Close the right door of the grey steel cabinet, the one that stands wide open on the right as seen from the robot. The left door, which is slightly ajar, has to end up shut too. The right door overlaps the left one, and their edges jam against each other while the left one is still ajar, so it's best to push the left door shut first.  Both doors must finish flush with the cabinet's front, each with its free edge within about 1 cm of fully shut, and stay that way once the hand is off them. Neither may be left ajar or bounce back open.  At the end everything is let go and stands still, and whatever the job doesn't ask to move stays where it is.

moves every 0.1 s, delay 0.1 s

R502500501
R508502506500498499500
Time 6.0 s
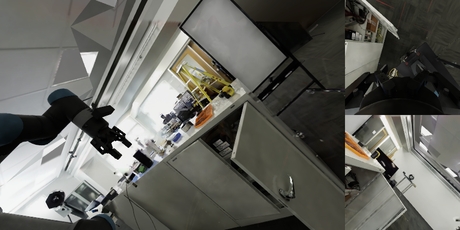C504 R436502370500600501489501401085

R517504512501496498500
R526507520502493496500
R533509527502491495500
R539513535502489494500
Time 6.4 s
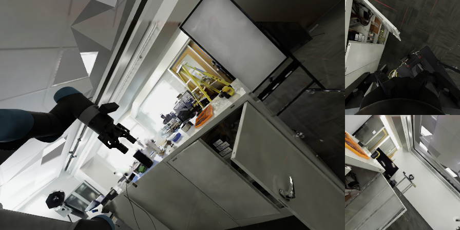C504 R444503376504600503496503400085

R544517543503487494500
R547521551504486493500
R547526559504484492500
R545531566504483491500
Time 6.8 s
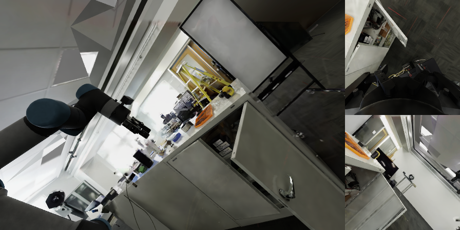C504 R461510394513599508514506401085

R542537572504482491500
R537542578505481491500
R530548583505480490500
R522553586506480490500
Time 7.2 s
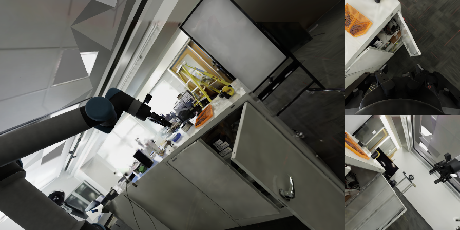C504 R476524421522596518537509408085

R513557587506480490500
R504560586506480490500
R494563584505480490500
R485564579505481490500
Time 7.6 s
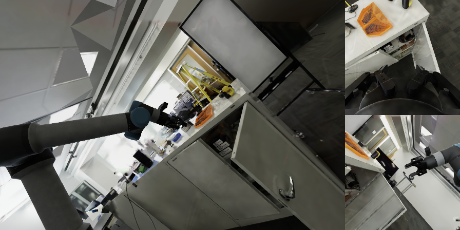C504 R480545452529590531560508421085

R477564573506482491500
R471563566506482491500
R466562559506483492500
R463559551505485492500
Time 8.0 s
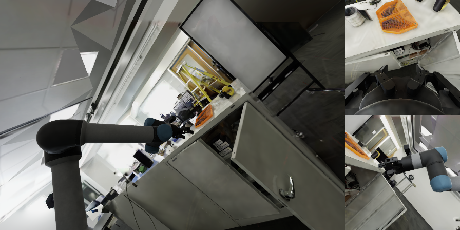C504 R471567477531584545577505437085

R462554543504487493500
R463548535504488494500
R466541527503489495500
R470534520503491496500
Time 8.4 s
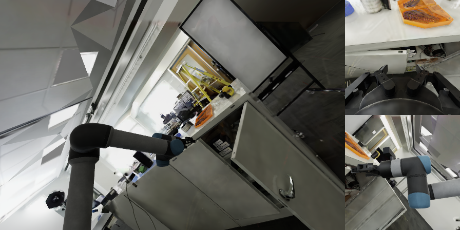C504 R459584492530578554586502450085

R477526514502494497500
R485517507501496499500
R493509502
R497505500
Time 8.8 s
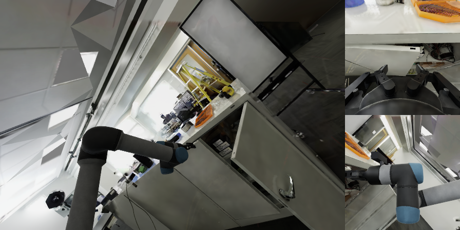C504 R453590495529576558589500455085

R498504499
R498504499
R498504499
R498504499
R498503499
hold
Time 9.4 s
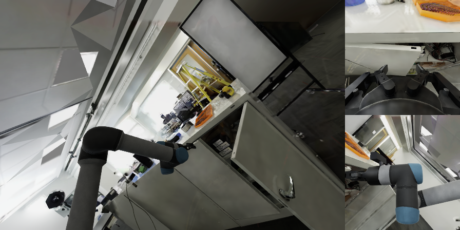C504 R453591495529576558589500455085

hold
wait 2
R502503504500500500460
R505506509500500500460
R507507514500500500460
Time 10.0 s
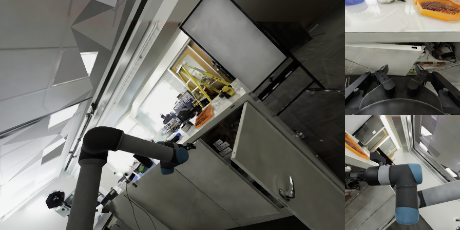C504 R453592497529577558589500455067

R507507514500501500460
R507506514500501500460
R507506514500501500460
R507506515500500500475
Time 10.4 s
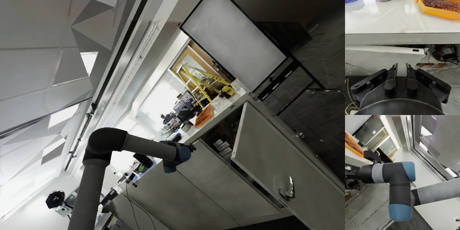C504 R456595501529577557589500455011

R507505513500500500489
R507503513
R508500514
R507499515
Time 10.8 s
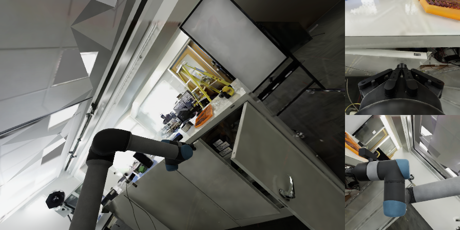C504 R458596506528577557589500455001

R507499514
R506499511
R506498509
R504498507
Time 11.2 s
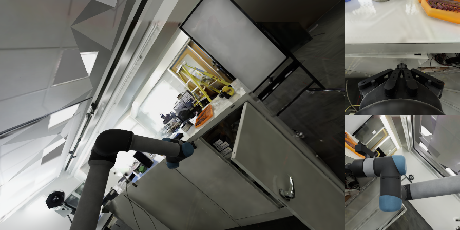C504 R460596510528577557589500455001

R504499507
R503499505
R503499504
R501494498
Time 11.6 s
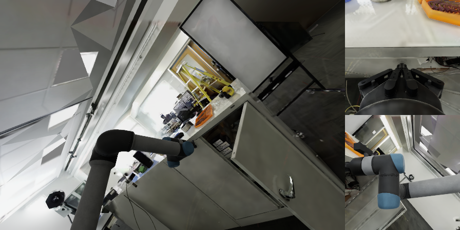C504 R460596511528577557589500455001

R500489494
R499485490
R500483491
R501482490
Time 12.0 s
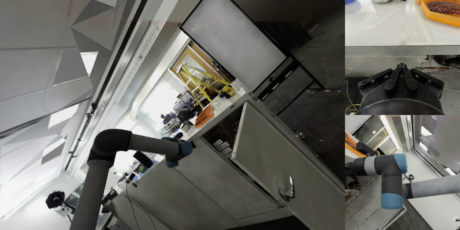C504 R459594508528578557589501455001

R502481490
R502481490
R502481490
R502486494
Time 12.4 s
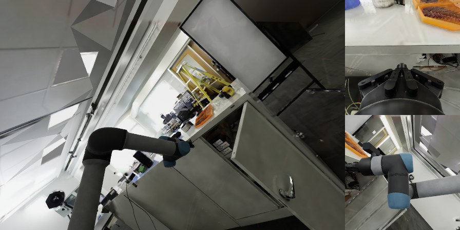C504 R458589505528578557589501455001

R503490498
R504494501
R504494501
R503494501
R503494501
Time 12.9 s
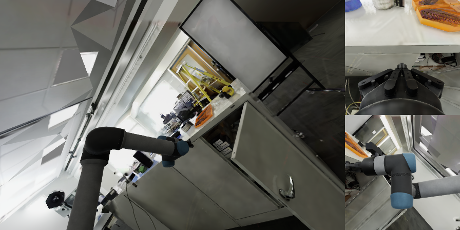C504 R458588504528577557589500455001

R503495501
R502497500
R501498500
hold
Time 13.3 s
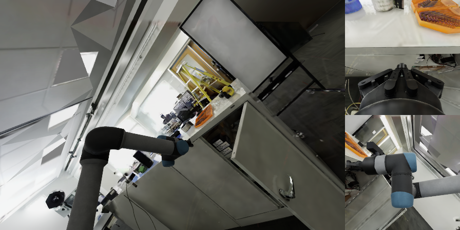C504 R459587504529577557589500455001

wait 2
R505500497
R517502490497499500499
R535505478494497502499
R551507465491495504499
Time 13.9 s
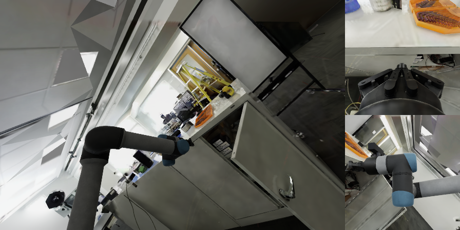C504 R464588501528579555590499456001

R564506452490493506499
R572504439490492507499
R577502427491492509499
R577498417494492511499
